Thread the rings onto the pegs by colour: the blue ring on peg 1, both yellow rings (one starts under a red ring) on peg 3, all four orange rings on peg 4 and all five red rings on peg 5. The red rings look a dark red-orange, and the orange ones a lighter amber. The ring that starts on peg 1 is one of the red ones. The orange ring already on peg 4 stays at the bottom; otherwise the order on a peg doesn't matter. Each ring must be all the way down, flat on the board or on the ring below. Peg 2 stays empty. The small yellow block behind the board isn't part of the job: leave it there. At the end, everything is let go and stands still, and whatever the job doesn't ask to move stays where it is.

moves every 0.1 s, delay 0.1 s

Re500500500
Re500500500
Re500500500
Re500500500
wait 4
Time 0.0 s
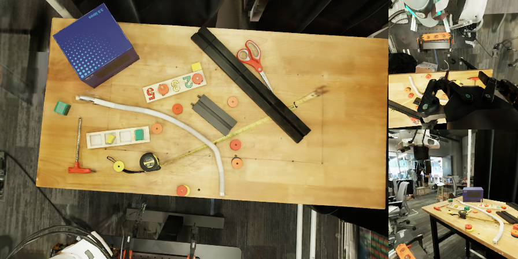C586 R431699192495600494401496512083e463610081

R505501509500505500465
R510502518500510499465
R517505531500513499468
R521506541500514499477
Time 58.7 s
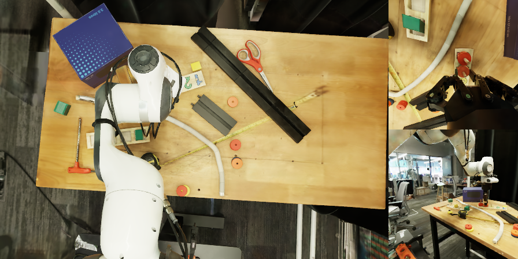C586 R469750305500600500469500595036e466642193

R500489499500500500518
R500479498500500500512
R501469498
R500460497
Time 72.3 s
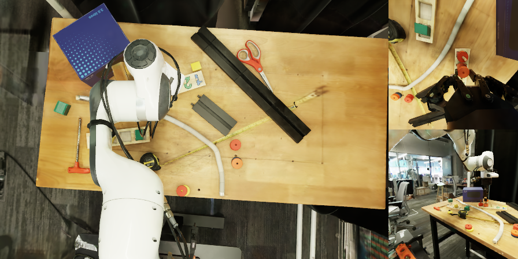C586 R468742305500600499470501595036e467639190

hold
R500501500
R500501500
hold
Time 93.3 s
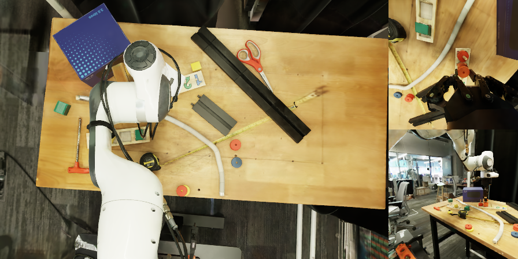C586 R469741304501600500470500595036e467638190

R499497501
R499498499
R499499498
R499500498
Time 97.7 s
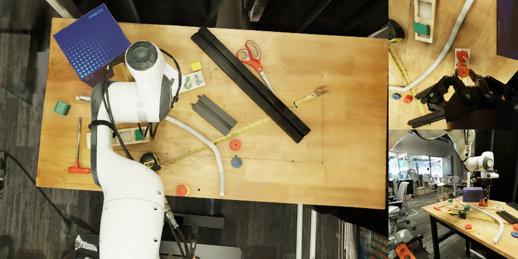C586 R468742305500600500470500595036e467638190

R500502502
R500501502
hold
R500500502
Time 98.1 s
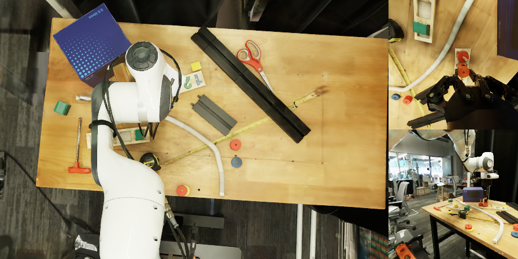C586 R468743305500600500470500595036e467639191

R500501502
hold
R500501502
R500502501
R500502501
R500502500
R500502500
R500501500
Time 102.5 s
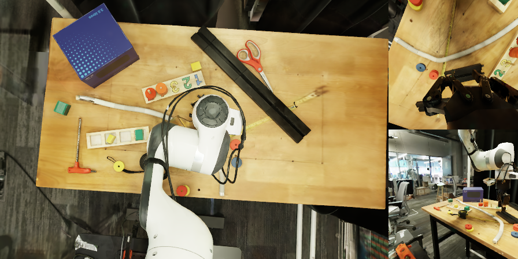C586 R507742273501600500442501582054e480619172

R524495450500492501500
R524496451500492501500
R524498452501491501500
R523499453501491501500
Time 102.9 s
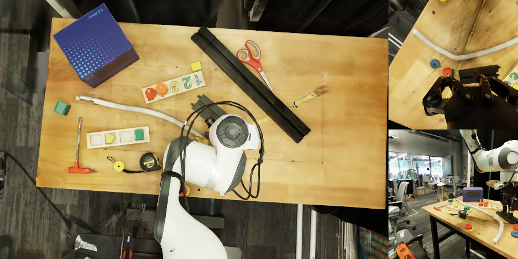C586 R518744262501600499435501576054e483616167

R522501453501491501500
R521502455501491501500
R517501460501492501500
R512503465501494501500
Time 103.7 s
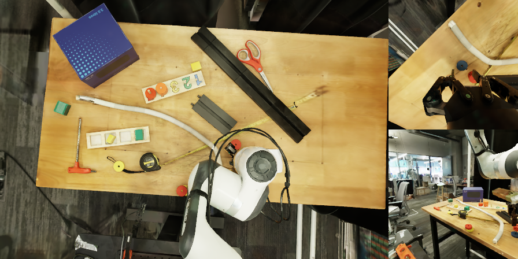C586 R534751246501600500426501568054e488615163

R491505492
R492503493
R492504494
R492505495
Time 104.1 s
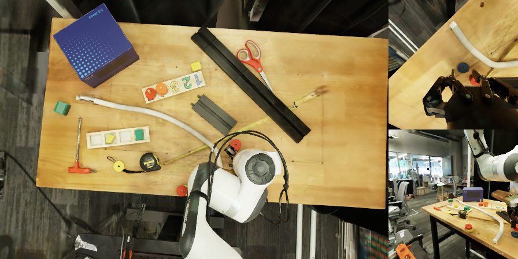C586 R533753244501600500426501568054e488615163

R493506495
R493504495
R493504495
R493503495
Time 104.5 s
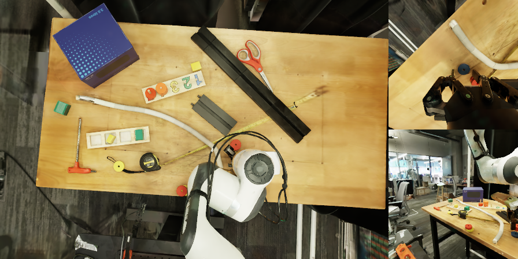C586 R533755244501600500426501568054e488616164

R493501495
R493499495
R493497495
R493496495
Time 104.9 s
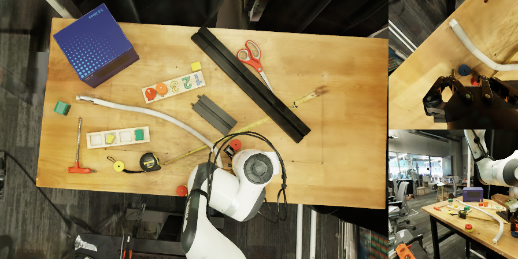C586 R533757244501600500426501568054e489616165

R493496496
R494495496
R495495497
R496495498
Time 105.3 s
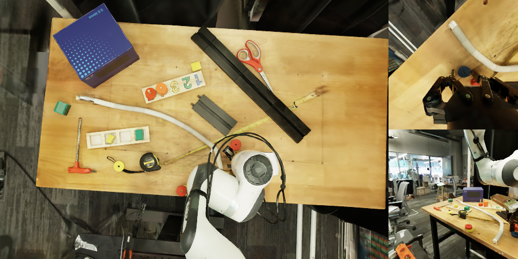C586 R532757244500600500426500568054e489616164

R498496498
R500497499
hold
hold
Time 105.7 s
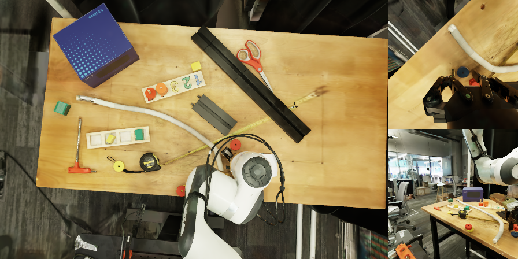C586 R531756243500600500426500567054e488615163

hold
hold
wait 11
R500502500499500500460
R500502500499500500460
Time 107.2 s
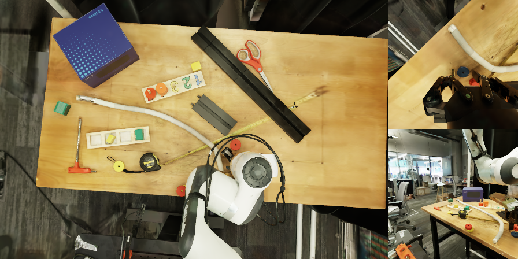C586 R531755243500600501426500568052e488615163

R500501501499500500460
R500501501499500500460
R500500501499500500465
R500500501499500500465
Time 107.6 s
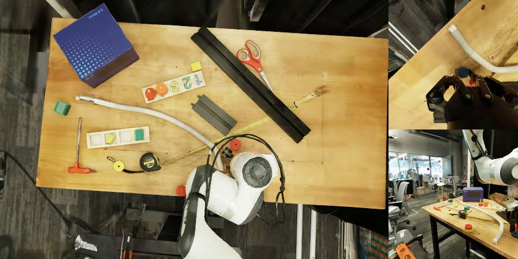C586 R531756243500600500426500568036e488615163

R500500501500500500465
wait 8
R500496500
R500492499
R500484499
R500477499
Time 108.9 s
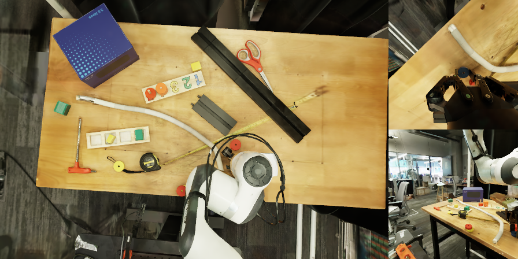C586 R531755243500600500426500567035e488615163

R492468512499504500490
R485461524499508500490
R479464535500511500490
R477470540500511500490
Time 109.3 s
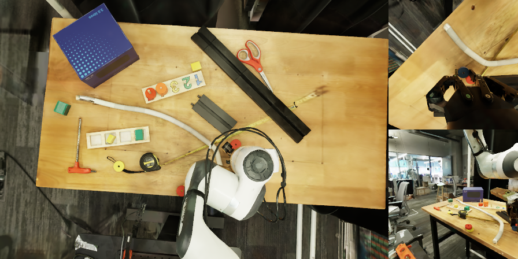C586 R530749248500600500429500570035e487614163

R477478540500511500490
R485487528499509500490
R487493529499509500490
R488497533499509500490
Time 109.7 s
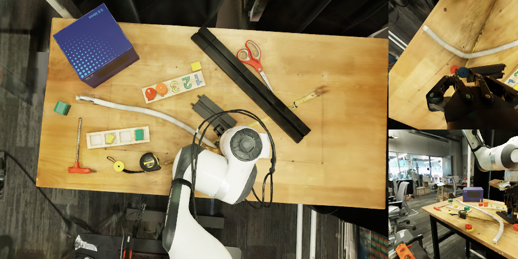C586 R522742260500600501435499576035e484615165

R486497539499510500490
R489497532499508500490
R487498534498508500490
R487499536498509500490
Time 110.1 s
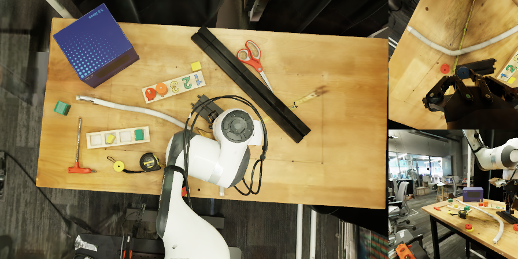C586 R518741268500600501440499580035e483618169

R485498542499510500490
R489499534499508499490
R488501535499509499490
R488502537499509499490
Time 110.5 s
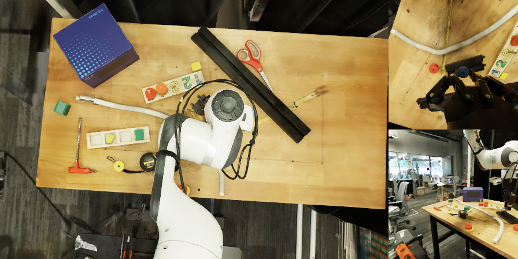C586 R513740279500600501446499584035e482622175

R486501542499510499490
R491501534499508499490
R490503536499509499490
R490504538499509499490
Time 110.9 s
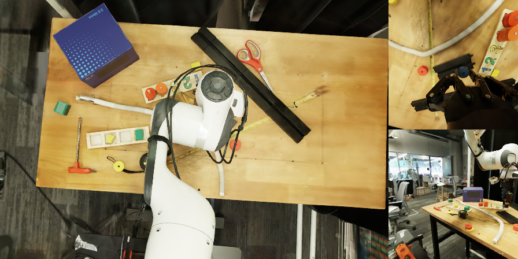C586 R507741290499600501453499588035e481629182

R488505543499510499490
R491504535499508499490
R492506534499508499490
R494506531499508499490
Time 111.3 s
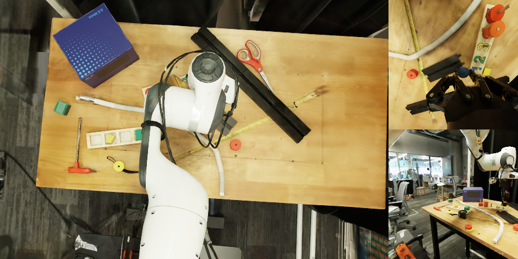C586 R502743300499600500460499592035e479637188

R495506529499509499490
R496505527499508499490
R497504524500507499490
R499502517500505499490
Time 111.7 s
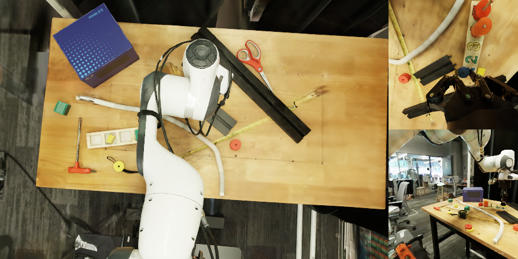C586 R499745307499600500466500594035e479645193

R500502514500504499490
R501501511500503499490
R501501511
R500501510
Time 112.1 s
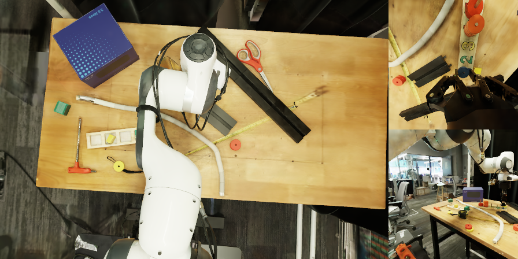C586 R498746311499600500468499595035e478650195

R500502510
R499502510
R501501507
R502499505
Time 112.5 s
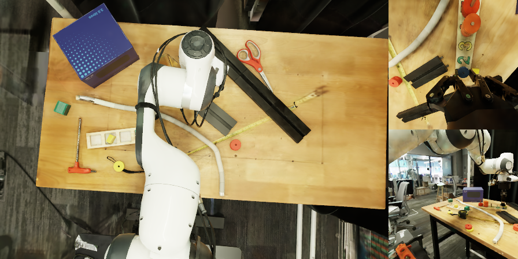C586 R497748313499600500468499595035e478654197

R503498503
R503496502
R503496501
R503496500
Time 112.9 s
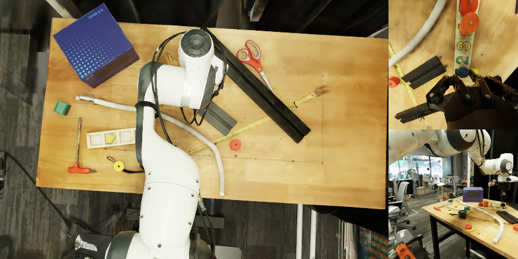C586 R497748314499600501468499595035e478656197

R502497500
hold
hold
hold
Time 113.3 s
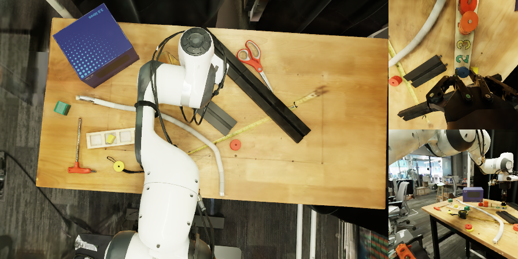C586 R497747314500600500469500595035e478656197

hold
hold
hold
hold
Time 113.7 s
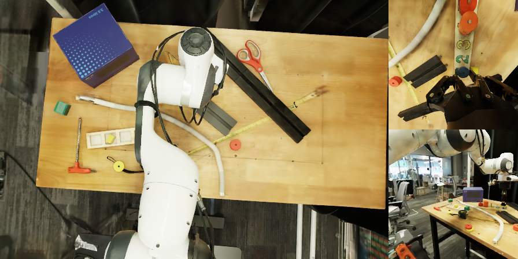C586 R497747314500600500470500595035e478656198

hold
R499501499
hold
hold
hold
R499502499
R499502499
R500502499
R500502500
hold
R500502500
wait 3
R500502500
hold
hold
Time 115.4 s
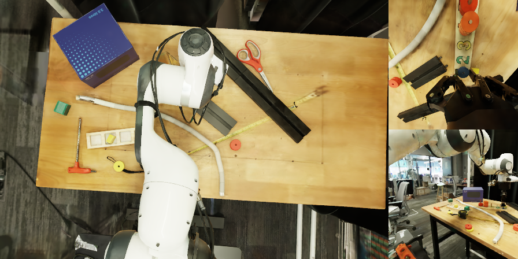C586 R497748314500600500470500595035e478656198

hold
R500500501
R500500500
hold
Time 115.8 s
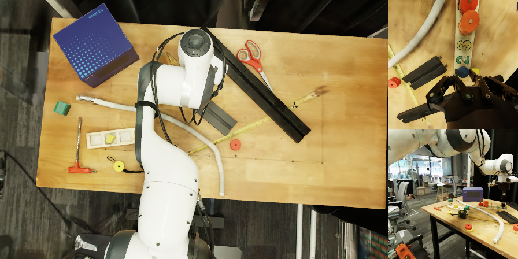C586 R497749314500600500470500595035e478656198

R500501500
hold
hold
R500501500
hold
R500502500
hold
hold
R500502500
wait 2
R500502501
hold
R500502501
R500502501
R500502501
R500502501
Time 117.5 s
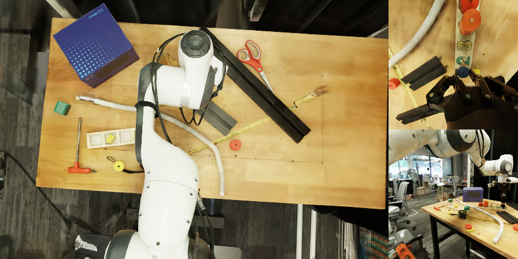C586 R497750314500600500470500595035e478656198

R500503501
R500504501
R500506501
R500507501
R501508501
R501509501
R501510501
R501512501
R501512501
R501512501
R501512501
R501512501
R501512501
R501512501
R501512501
R501512501
R501506501e500506502
R500495501e500502500
R500490501e500499500
R500490501e500499500
R500490501
R500491500
R500492500
R500492499
R500492499
R500493499
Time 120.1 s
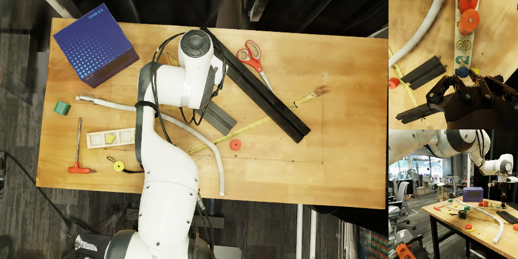C586 R497749314500600501470499595035e478656198

R500495498
R500497497
R500499497
R500500497
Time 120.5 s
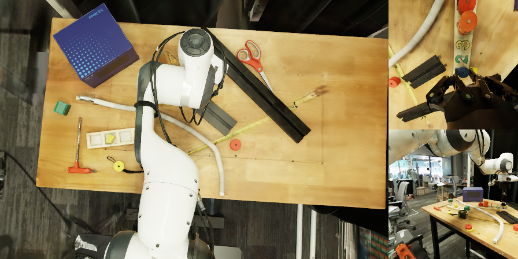C586 R497748315500600501470499595035e478656197

hold
hold
hold
hold
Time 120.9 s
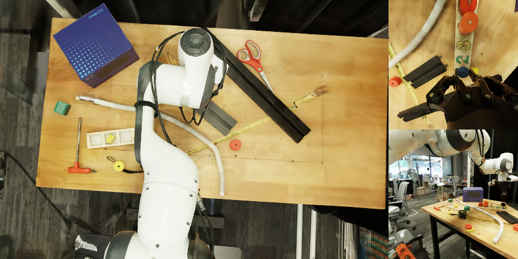C586 R497748314500600500470500595035e478656197

hold
hold
R500501500
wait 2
R501502500
R501502500
R500502500
R500503500
R500503500
R500503500
R500503500
R500504500
R500504501
R500504501
R500503501
R500502502
R500501502
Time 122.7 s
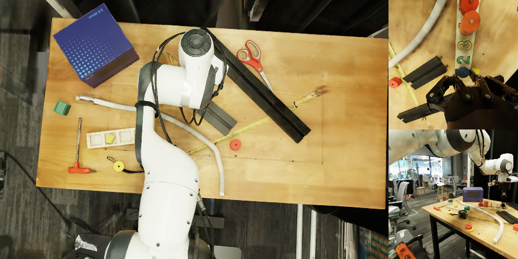C586 R497749313500600499470500595035e478656198

R500501502
R500501503
R500501503
R500501503
R500501503
R500501502
R500501502
R500501501
